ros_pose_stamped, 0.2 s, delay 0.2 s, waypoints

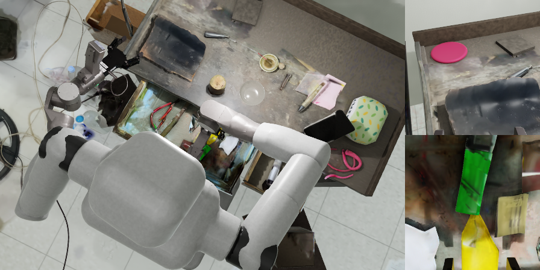R 274 -20 -52, -1 -7 -100, 8 99 -7, 53. L 363 338 163, 92 -25 -29, -27 -96 -2, 70. Camera 67 -79 1259, 14 7 -99, 47 -88 0
right_pose: {position: {x: 0.2740, y: -0.0197, z: -0.0521}, orientation: {x: -0.041, y: -0.999, z: 0.033, w: 0.003}}
right_gripper: {position: 0.0535}
left_pose: {position: {x: 0.3629, y: 0.3381, z: 0.1627}, orientation: {x: 0.794, y: -0.114, z: 0.593, w: 0.074}}
left_gripper: {position: 0.0702}

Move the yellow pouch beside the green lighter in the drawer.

right_pose: {position: {x: 0.2791, y: -0.0221, z: -0.0551}, orientation: {x: -0.042, y: -0.998, z: 0.036, w: 0.001}}
right_gripper: {position: 0.0549}
